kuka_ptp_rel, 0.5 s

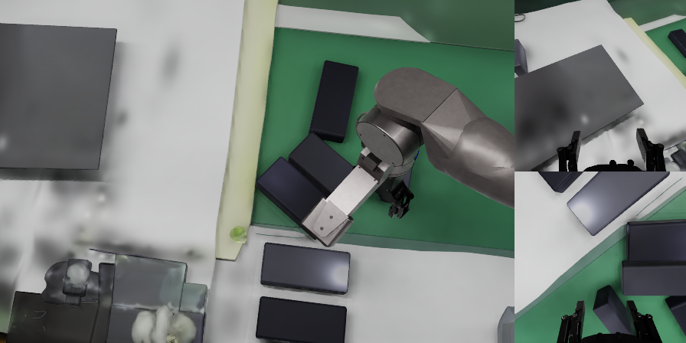R joints 110 19 -133 -84 26 -1 65, 430 -128 119, -5 -10 -99, 65 75 -11, 52. L joints 30 43 -58 -120 -21 56 -64, 363 439 269, 74 -32 -59, -39 -92 2, 70. Camera 166 25 995, 31 3 -95, 11 -99 0

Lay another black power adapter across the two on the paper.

R: PTP_REL {A1 -5.50, A2 3.33, A3 3.44, A4 17.08, A5 -19.96, A6 -40.89, A7 -7.76}
R: GRIP(52.3)
